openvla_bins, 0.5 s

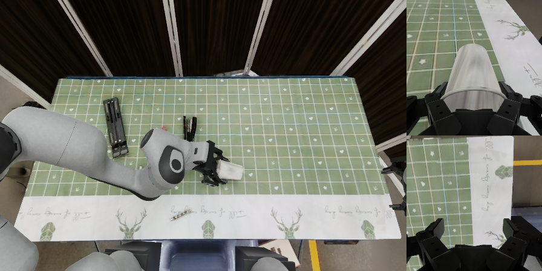R 514 147 602, 0 36 93, -5 93 -36, 85. L 81 134 815, 76 39 53, -15 89 -43, 69. Camera 860, 0 -37 -93

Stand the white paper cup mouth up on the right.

128 128 128 128 128 128 255 135 122 112 112 106 114 209
